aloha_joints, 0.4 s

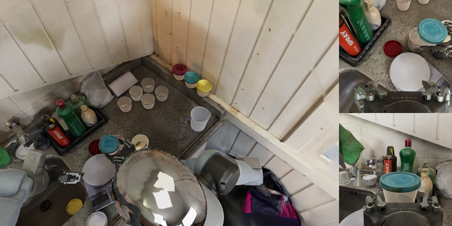R joints -76 55 -3 143 23 -24 33, 411 -56 336, 94 32 -14, 32 -95 0, 66. L joints 73 66 -41 -121 -116 18 27, 406 103 373, 24 -40 -88, -87 -50 -1, 94. Camera -56 53 1200, 38 -40 -83, -72 -70 0
[1.270, 1.143, -0.712, -2.114, -2.028, 0.321, 0.477, 0.91, -1.329, 0.961, -0.047, 2.503, 0.394, -0.418, 0.572, 0.64]

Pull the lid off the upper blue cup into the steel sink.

[1.289, 1.165, -0.771, -2.112, -2.037, 0.307, 0.490, 0.92, -1.216, 1.027, -0.130, 2.473, 0.408, -0.545, 0.533, 0.25]
